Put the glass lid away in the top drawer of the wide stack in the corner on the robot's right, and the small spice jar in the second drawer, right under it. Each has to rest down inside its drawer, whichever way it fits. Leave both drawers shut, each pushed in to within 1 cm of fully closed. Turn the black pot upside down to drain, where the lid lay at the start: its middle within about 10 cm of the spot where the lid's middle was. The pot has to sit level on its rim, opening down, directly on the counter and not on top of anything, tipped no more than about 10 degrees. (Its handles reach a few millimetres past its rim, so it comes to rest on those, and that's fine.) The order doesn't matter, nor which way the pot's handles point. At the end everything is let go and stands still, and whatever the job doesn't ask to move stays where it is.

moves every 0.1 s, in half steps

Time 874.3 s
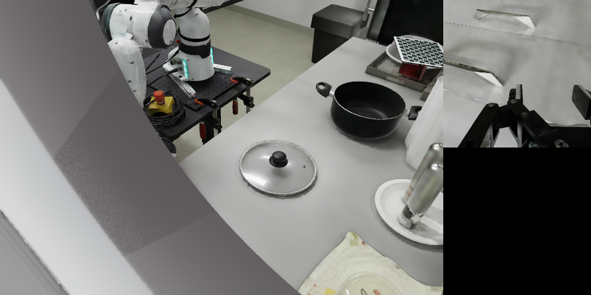C541 R406755449446583487567533434058e438592489

R496464508506492498473
R490428516512484496473
R487394526518476491476
R483368536522472489485
R481354547524470489494
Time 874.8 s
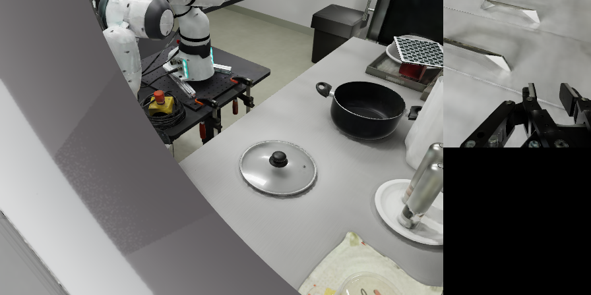C541 R403746450449585486575535443031e437584489

R481350553524470491500
R480354559526470499500
R478362563526470505500
R480384561524472511500
R484404554520476515500
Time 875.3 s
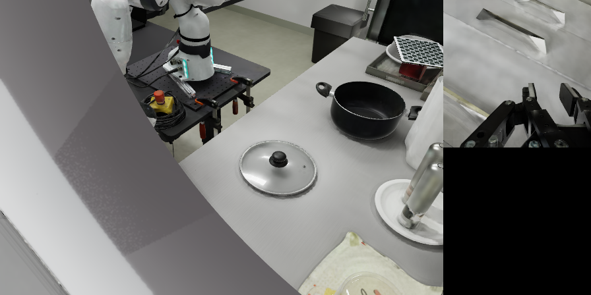C541 R395725457450586488582543462031e438565493

R485424546519480519500
R483438542517482522500
R477446539517486526500
R473452537515488528500
R471456535515490530500
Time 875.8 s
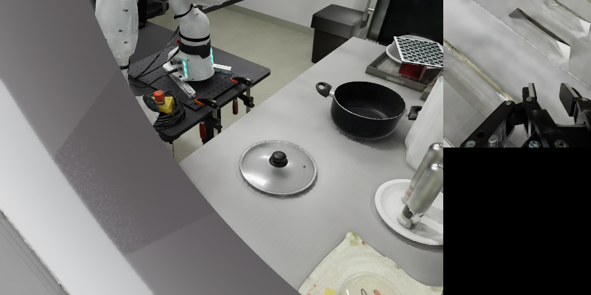C541 R391718463441580490579556475031e443559492

R469460535515492530500
R469462535515494530500
R467464537517496530500
R469468535517498530500
R471472533515500526500
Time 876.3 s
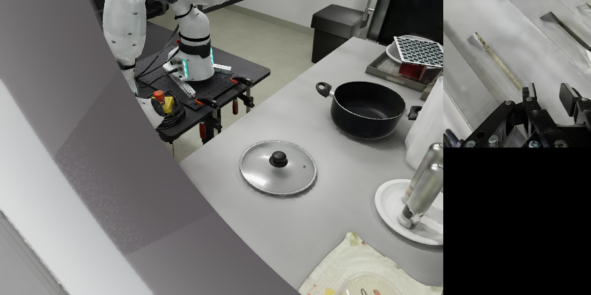C541 R384715466429570492570570483031e448559491

R477476531513502524500e524500493
R483480527511502518500
R485482524510502514500
R487482524510502514500
R487480524510502514500
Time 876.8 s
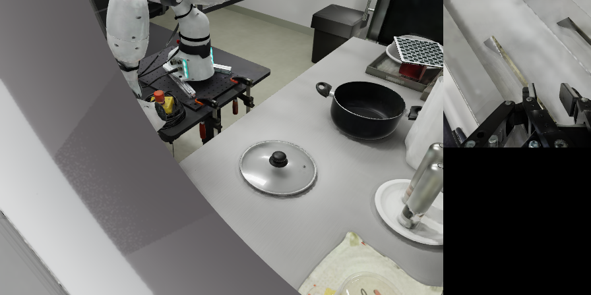C541 R381714469423563494563576486031e449560490

R487480524510504516500
R489482522510504514500
R493482518508502512500
R496484516506502508500
R496484514506502506500
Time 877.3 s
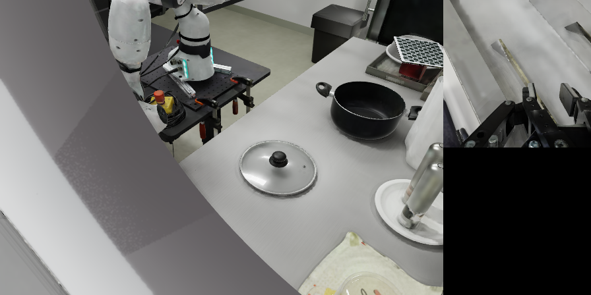C541 R379713470420560496560579488031e450561489

R496484514506502506500
R496484514506504506500
R498484514504504506500
R500486510504502504500
R502488508
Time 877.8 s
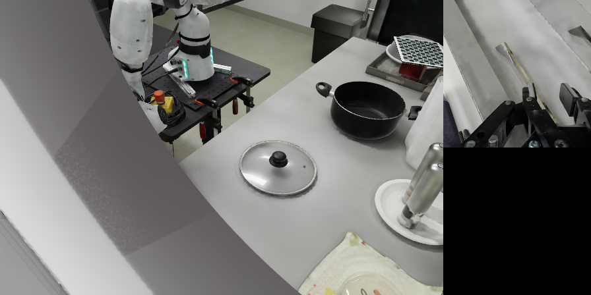C541 R379712471419559498558580489031e451561489

R502492504
R500492502
R500494500
R500494500
R500496500
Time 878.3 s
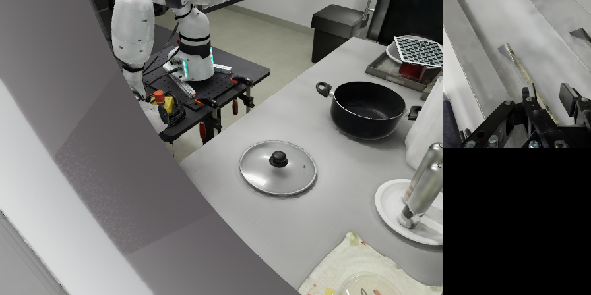C541 R379711472419558498558581489031e452561489

hold
hold
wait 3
R492504496496502502500
R484506492492502504500
R484506492492502504500
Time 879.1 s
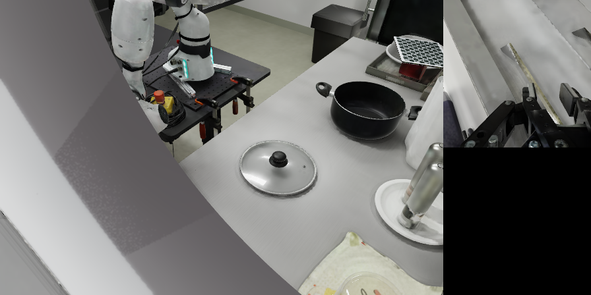C541 R378710472418557498557581489031e452560489

R482512489490502504500
R480514487488502504500
R479518483486502504500
R477522483486500504500
R475524481486500504500
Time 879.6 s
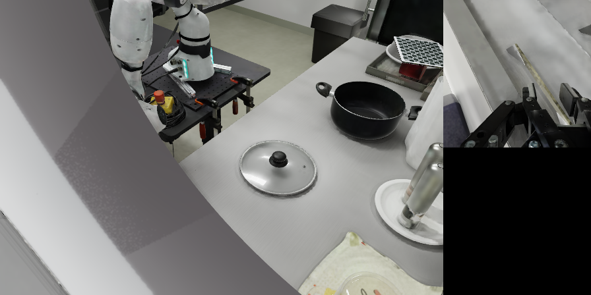C541 R376710472417555498555582484031e451561489

R475526481486498504500
R479526481488498504500
R483522480490498504500
R487520480492496502500
R489520480492496502500
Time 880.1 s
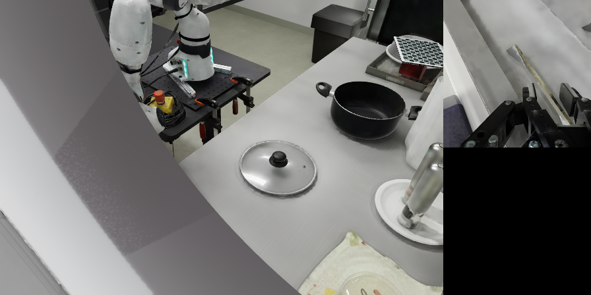C541 R374711472416554497553583482031e451563488

R489518482494496502500
R489518482494496502500
R492516484494498500500
R494512488
R496508494
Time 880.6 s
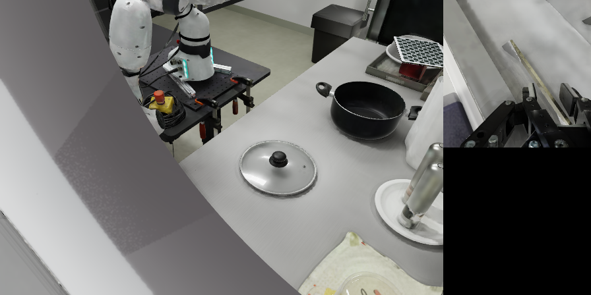C541 R373713470415553495553582480031e450565488

hold
hold
hold
hold
R502498498500500500469
